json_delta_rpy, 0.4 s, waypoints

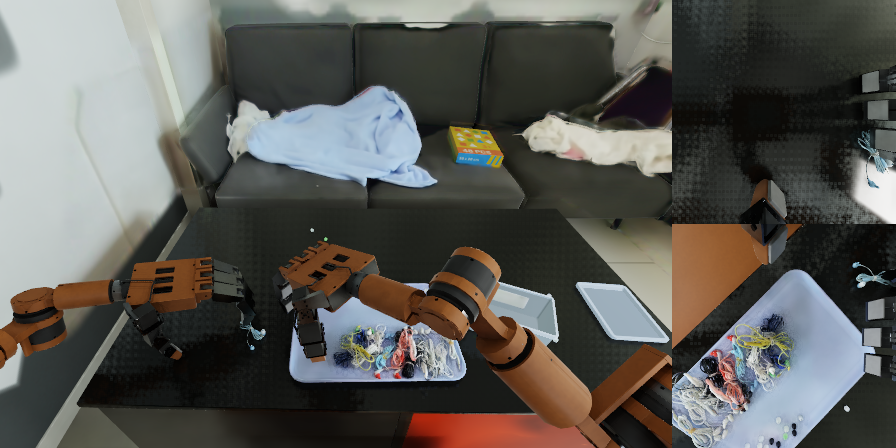R 453 30 112, -40 -22 -89, -91 22 36, 114, tips -130 -32 146, -225 -161 108, -202 -193 107, -174 -219 95. L 515 327 16, -17 21 -96, 87 -42 -25, 114, tips -131 42 141, -208 167 92, -184 200 96, -153 224 94. Base. Camera 86 0 668, 79 -1 -61, -1 -100 0

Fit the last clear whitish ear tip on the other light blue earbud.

{"right": {"position": {"x": 63.6, "y": -121.0, "z": -6.4}, "rotation": {"roll": -3.1, "pitch": -2.4, "yaw": -11.1}, "grip": 0.96, "thumb": {"thumb_x": -0.2, "thumb_y": -0.5, "thumb_z": -0.3}, "index": {"index_x": 6.3, "index_y": 3.7, "index_z": 5.3}, "middle": {"middle_x": 6.3, "middle_y": 4.0, "middle_z": 5.1}, "ring": {"ring_x": 5.8, "ring_y": 4.1, "ring_z": 4.5}}, "left": {"position": {"x": -1.0, "y": 0.8, "z": -1.9}, "rotation": {"roll": 0.7, "pitch": 0.6, "yaw": 0.1}, "grip": 0.94, "thumb": {"thumb_x": 0.1, "thumb_y": 0.4, "thumb_z": -0.2}, "middle": {"middle_x": -0.1, "middle_y": 0.2, "middle_z": 0.5}, "ring": {"ring_x": -0.1, "ring_y": 0.2, "ring_z": 0.5}}}
